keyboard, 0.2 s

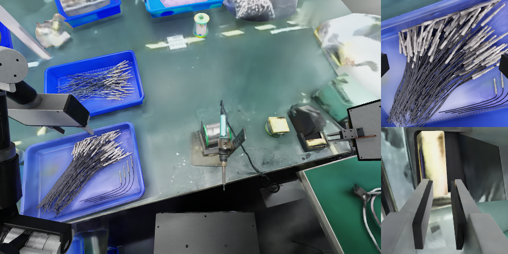R 472 562 196, -19 96 19, -4 -20 98, 12. L -343 500 196, -1 100 -4, 100 1 -2, 82. Camera 638, 0 92 39, 100 0 0

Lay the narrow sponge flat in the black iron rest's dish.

R> f1 x4
